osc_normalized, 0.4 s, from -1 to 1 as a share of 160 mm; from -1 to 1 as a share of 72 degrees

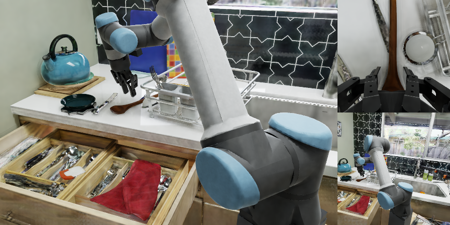R 717 -87 311, 1 -27 -96, -100 -7 1, 39. Camera -221 538 749, 68 -60 -43, -66 -75 0

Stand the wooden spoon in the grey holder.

[-0.001, -0.026, -0.187, -0.020, 0.012, -0.003, 0.20]
